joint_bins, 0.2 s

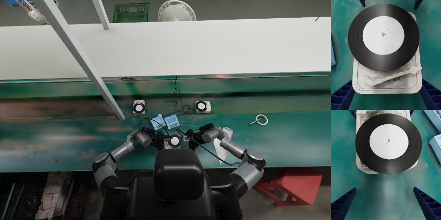R joints -38 -58 55 -95 -87 48 -151, 328 -129 60, 2 58 -82, 100 1 3, 102. L joints -36 38 -49 -95 65 56 132, 326 14 56, 4 -58 -81, -100 -7 0, 97. Camera 45 6 1254, 43 1 -90, -2 -100 -2

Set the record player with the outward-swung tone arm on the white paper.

128 129 128 130 125 129 126 255 123 124 126 136 135 130 139 137
